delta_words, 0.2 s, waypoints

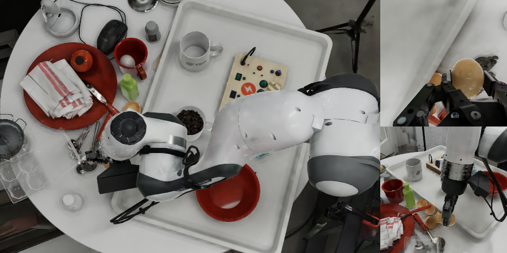R -208 1360 303, -26 97 4, -94 -24 -22, 45. Camera 1427, 0 96 27, 100 0 0

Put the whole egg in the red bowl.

R up 3 away 2 tipaway 0 close 40
